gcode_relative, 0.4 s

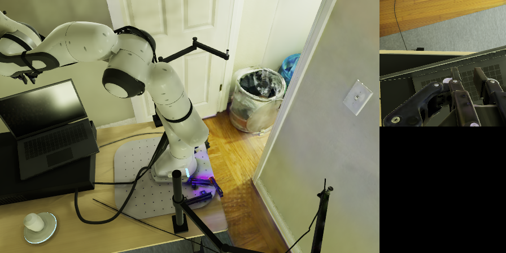R -594 299 337, -11 24 -97, 99 0 -11, 21. Camera -94 -653 1073, 12 62 -78, 98 -19 0

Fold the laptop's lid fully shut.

G91 G1 X-10.2 Y30.4 Z-40.2 A3.5 B0.9 C0.2 S20.4
